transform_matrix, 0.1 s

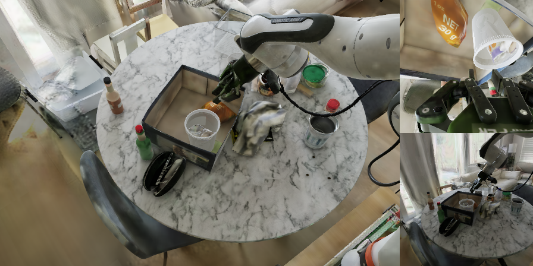R 644 61 209, 26 56 -79, -84 54 10, 36. Camera 134 481 1003, 45 -31 -84, -57 -82 0
matrix: -0.482 -0.836 0.264 0.644 -0.629 0.539 0.560 0.061 -0.610 0.104 -0.785 0.209; gripper: 0.036

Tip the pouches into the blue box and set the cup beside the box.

matrix: -0.404 -0.876 0.262 0.655 -0.621 0.473 0.625 0.068 -0.672 0.090 -0.736 0.207
